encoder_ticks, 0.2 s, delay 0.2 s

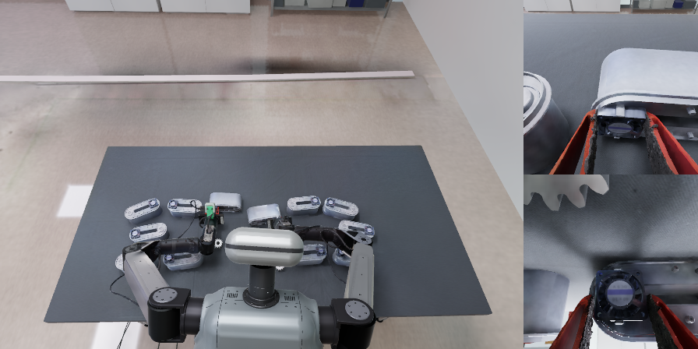R joints 11 157 -69 -69 -82 -98, 482 -61 49, 60 13 -79, -21 98 0, 38. L joints 1 140 -69 112 75 -99, 518 239 48, 92 7 -39, 7 -100 -1, 39. Camera -129 7 1303, 57 1 -82, 5 -100 2
2170,3834,1266,1261,1117,930,38,2058,3638,1260,3321,2906,926,39

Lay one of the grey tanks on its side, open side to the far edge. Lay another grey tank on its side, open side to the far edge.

2168,3836,1263,1251,1116,926,58,2057,3640,1256,3320,2903,921,58
